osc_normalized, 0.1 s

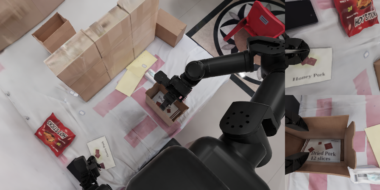R 242 -267 155, -1 20 -98, 1 -98 -20, 55. L 318 230 32, 50 -18 -85, -34 -94 0, 0. Camera 170 -21 1101, 20 -19 -96, -68 -73 0

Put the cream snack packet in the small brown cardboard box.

[-0.004, -0.003, -0.001, -0.001, 0.001, -0.006, -0.61, 0.000, 0.000, 0.000, 0.000, 0.000, 0.000, 1.00]
